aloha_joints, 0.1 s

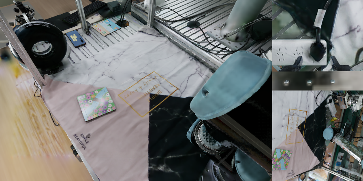R joints -87 -112 128 -107 -90 -141, 128 -305 69, 0 0 -100, 81 -58 0, 60. Camera 128 376 696, 46 -39 -80, -63 -78 3
[-1.512, -1.956, 2.238, -1.867, -1.566, -2.459, 0.54]

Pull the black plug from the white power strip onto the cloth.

[-1.513, -1.953, 2.240, -1.866, -1.570, -2.451, 0.54]
